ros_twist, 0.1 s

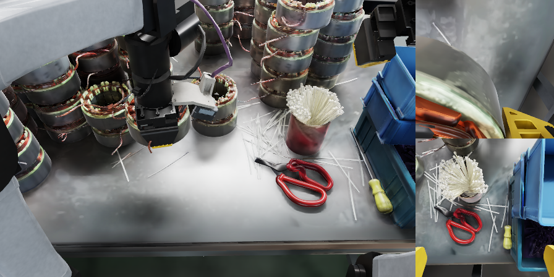R 266 -277 306, 46 0 -89, -1 -100 0, 93. L 261 88 162, -3 3 -100, -98 -20 2, 29. Camera -93 -2 539, 67 1 -74, -1 -100 -2

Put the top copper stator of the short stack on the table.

right_twist: {linear: {x: 0.000, y: 0.000, z: 0.000}, angular: {x: 0.00, y: 0.00, z: 0.00}}
right_gripper: {position: 0.093}
left_twist: {linear: {x: -0.081, y: -0.086, z: -0.070}, angular: {x: 0.01, y: 0.01, z: -0.23}}
left_gripper: {position: 0.000}
